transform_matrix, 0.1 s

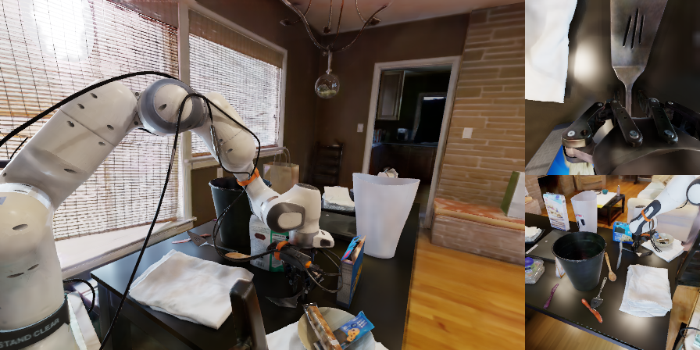R 605 -195 14, -1 0 -100, -1 100 0, 38. Camera 6 -610 534, 69 69 -20, 71 -70 3
matrix: -1.000 -0.010 -0.013 0.605 -0.010 1.000 -0.003 -0.195 0.013 -0.003 -1.000 0.014; gripper: 0.038

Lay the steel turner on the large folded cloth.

matrix: -1.000 -0.018 -0.005 0.607 -0.018 1.000 0.001 -0.196 0.005 0.001 -1.000 0.007; gripper: 0.028
